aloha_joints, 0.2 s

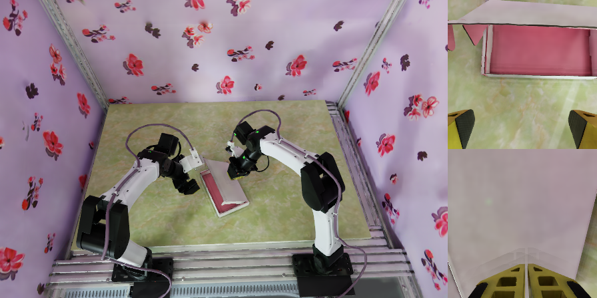R joints 33 117 94 -60 -30 13, 303 -8 99, -19 47 -86, 33 -79 -51, 0. L joints -17 87 61 -44 26 45, 294 139 122, 16 -50 -85, -92 -39 6, 79. Camera -150 43 986, 55 -2 -84, -3 -100 1
[-0.293, 1.512, 1.063, -0.770, 0.454, 0.784, 0.85, 0.573, 2.044, 1.640, -1.050, -0.518, 0.226, 0.00]

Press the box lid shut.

[-0.377, 1.448, 0.941, -0.702, 0.342, 0.717, 0.86, 0.567, 2.096, 1.640, -1.003, -0.583, 0.218, 0.00]
